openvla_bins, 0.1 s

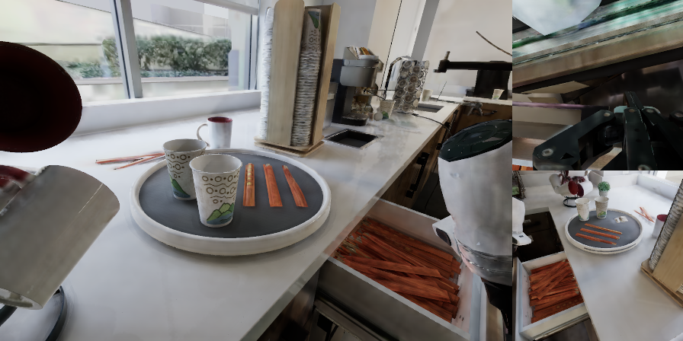R 393 258 357, 45 86 26, -61 50 -61, 0. Camera 498, 4 -91 -40

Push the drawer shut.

123 125 132 128 126 132 0
